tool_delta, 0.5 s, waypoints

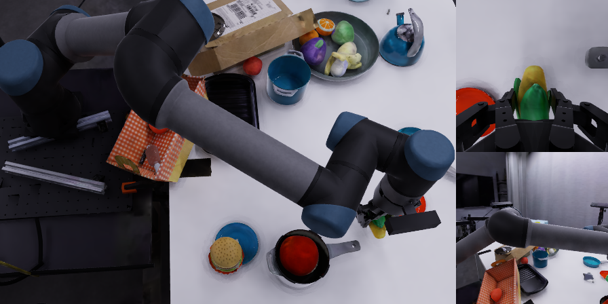R 321 863 266, 1 100 -8, -99 -1 -16, 43. Camera 926, -1 89 45, 100 1 0

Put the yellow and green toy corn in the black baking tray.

R499499495500500500460
